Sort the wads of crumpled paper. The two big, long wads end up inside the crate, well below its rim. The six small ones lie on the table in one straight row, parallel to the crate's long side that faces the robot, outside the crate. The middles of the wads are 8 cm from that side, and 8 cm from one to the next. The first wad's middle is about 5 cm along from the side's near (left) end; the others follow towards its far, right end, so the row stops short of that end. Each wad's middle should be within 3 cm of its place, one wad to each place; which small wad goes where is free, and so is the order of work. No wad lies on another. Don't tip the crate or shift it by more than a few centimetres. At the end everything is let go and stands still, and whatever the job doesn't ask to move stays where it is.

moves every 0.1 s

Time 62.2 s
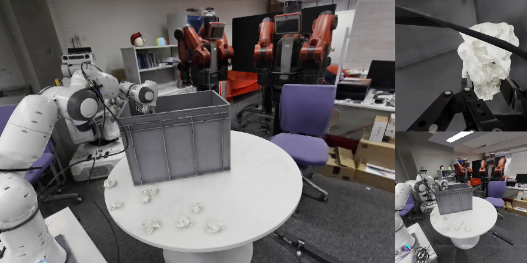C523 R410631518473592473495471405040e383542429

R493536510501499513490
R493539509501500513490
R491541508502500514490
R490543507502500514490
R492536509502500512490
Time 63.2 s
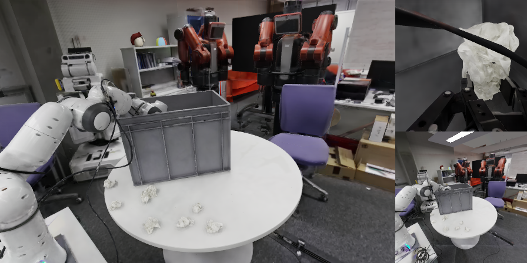C523 R406653514458585467499463407040e389554433

R496518512504501508490
R496516513504501508490
R496515513505501508490
R496515512505501508490
R496515511504501508490
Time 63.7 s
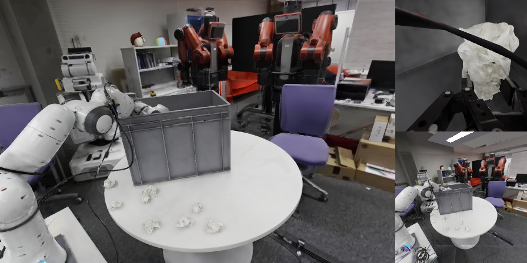C523 R405657513455583467499462407040e391557434

R497513512505501507490
R497510513505501506490
R497508513505500506490
R498506514505500506490
R498506514505500506490
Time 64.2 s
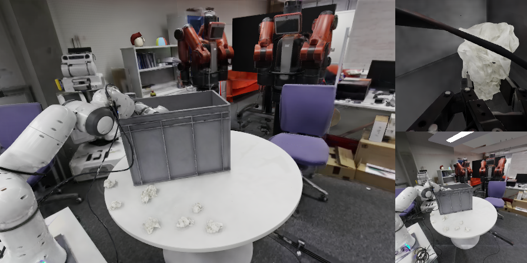C523 R405659513454582466500462408040e391558434

R498506513505501506490
R499506510504501505490
R500505507503501503490
R500503505
R500501503
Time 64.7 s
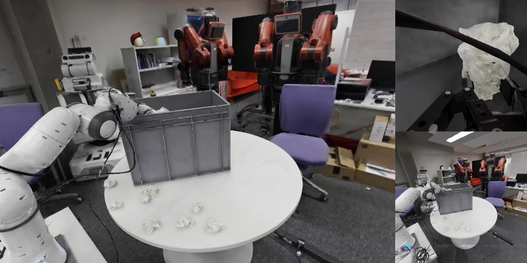C523 R405660516449581470501466406040e393561435

R499499502
hold
hold
hold
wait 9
R500500498
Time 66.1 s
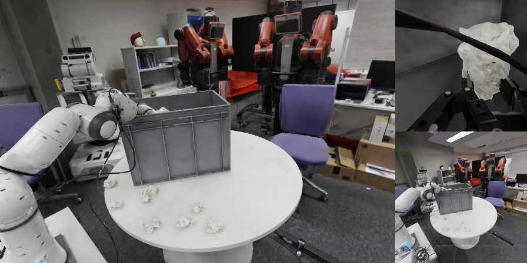C523 R404660516449581471501467406040e393562435

R500500498
R500500498
hold
hold
hold
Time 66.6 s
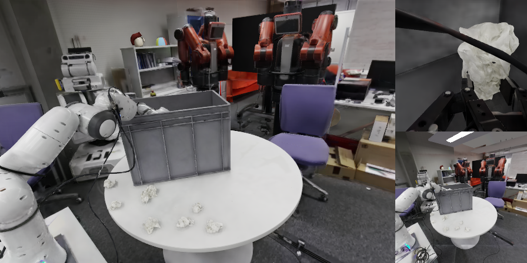C523 R404660516450581471500466406039e393561435

hold
hold
R500500500500500500535
R500500500500499500535
R500499500500499500535
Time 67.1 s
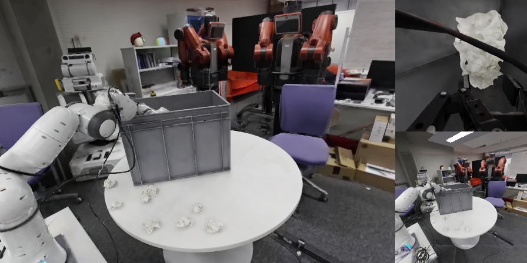C523 R404660516450581471500466406052e392560435

R500499500500500500527
R504487504501499497518
R507475507502499493508
R512455513504499487500
R515440517505499483500
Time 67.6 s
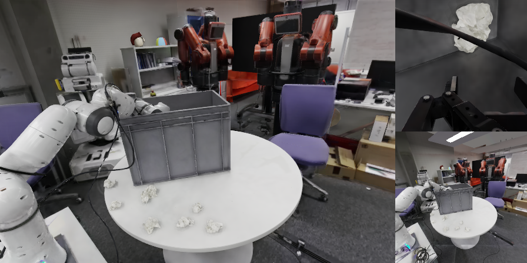C523 R406655518454584472499468405075e391558434

R515429516506500480500
R514426514507502480500
R512427509507504480500
R512429505507505481500
R510430502507507482500
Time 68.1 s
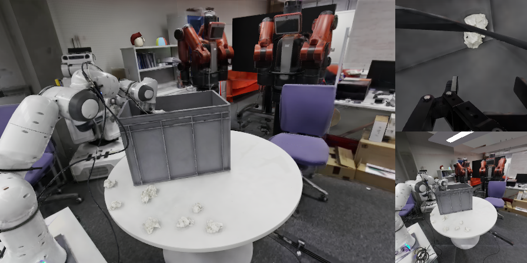C523 R411624526477596483489481403074e382540427

R509431500508509482500
R506431497509511484500
R504430494510513485500
R501430488511516487500
R499430484512518489500
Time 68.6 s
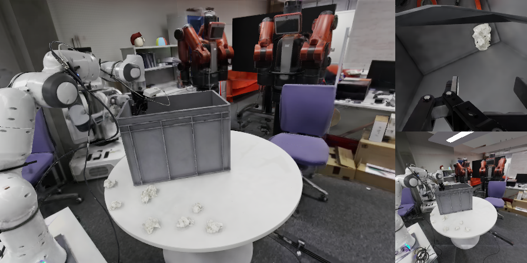C523 R413595527495600499471498404074e373525415

R497434475512520491500
R495438469512522493500
R494447456512524496500
R493456447512525499500
R494472442509522501500
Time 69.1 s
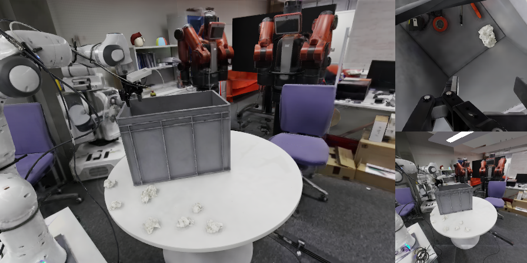C523 R413572517505599513448514416074e363513398

R494486442506519502500
R494496445505517503500
R494502462504512503500
R495507464503511503500
R495510463502511504500
